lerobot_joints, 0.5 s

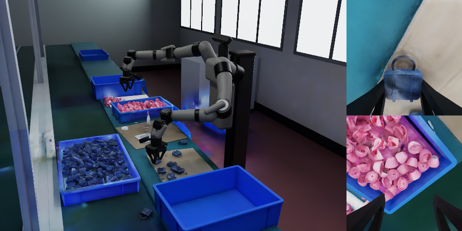R joints -58 51 -28 -43 -27 -75 -85, 465 -452 218, 0 0 -100, 65 76 -1, 60. L joints -28 42 -37 -100 -33 61 -78, 475 256 21, 0 -1 -100, -87 -49 1, 40. Camera 898 1707 817, -31 -89 -34, -94 33 0
{"right_j1.pos": -58.4, "right_j2.pos": 51.4, "right_j3.pos": -28.2, "right_j4.pos": -43.1, "right_j5.pos": -27.4, "right_j6.pos": -74.6, "right_j7.pos": -85.4, "right_grip.pos": 67, "left_j1.pos": -27.6, "left_j2.pos": 41.8, "left_j3.pos": -36.9, "left_j4.pos": -100.2, "left_j5.pos": -32.8, "left_j6.pos": 60.5, "left_j7.pos": -78.5, "left_grip.pos": 45}

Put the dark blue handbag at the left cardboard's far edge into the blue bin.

{"right_j1.pos": -58.4, "right_j2.pos": 51.4, "right_j3.pos": -28.2, "right_j4.pos": -43.1, "right_j5.pos": -27.4, "right_j6.pos": -74.6, "right_j7.pos": -85.4, "right_grip.pos": 67, "left_j1.pos": -29.3, "left_j2.pos": 42.6, "left_j3.pos": -37.3, "left_j4.pos": -101.4, "left_j5.pos": -32.4, "left_j6.pos": 61.6, "left_j7.pos": -79.9, "left_grip.pos": 25}
